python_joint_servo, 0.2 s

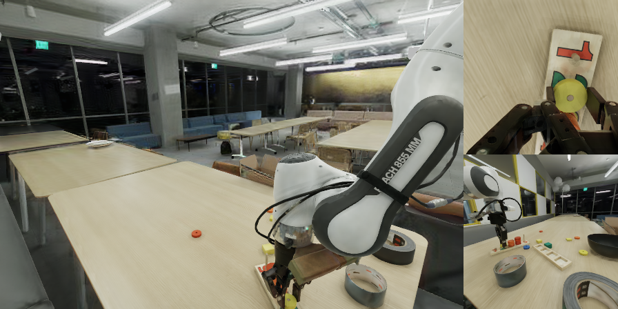R joints 15 1 7 -149 -2 151 46, 407 165 39, -1 0 -100, 37 93 -1, 36. Camera 195 557 500, 69 -68 -25, -71 -71 -2
arm.servo_j([0.259, 0.022, 0.122, -2.605, -0.039, 2.638, 0.797])
arm.gripper.move(0.036)

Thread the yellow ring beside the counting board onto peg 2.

arm.servo_j([0.259, 0.047, 0.120, -2.611, -0.047, 2.677, 0.808])
arm.gripper.move(0.000)
